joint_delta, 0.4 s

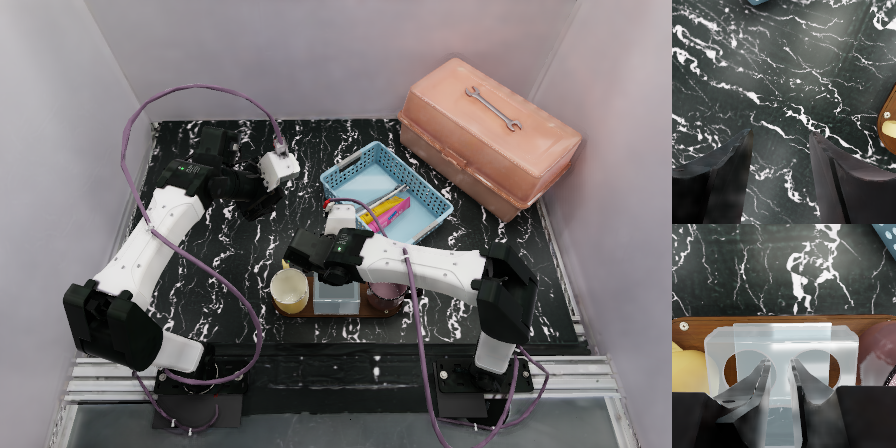R joints 67 101 81 -55 32 64, 203 12 118, 57 -1 -82, -1 -100 0, 15. L joints -17 82 78 -50 24 47, 323 159 216, 40 -56 -72, -90 -38 -21, 41. Camera -170 15 943, 51 0 -86, 0 -100 0

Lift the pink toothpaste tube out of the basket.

R497503498497492499519 L500500500500500500501
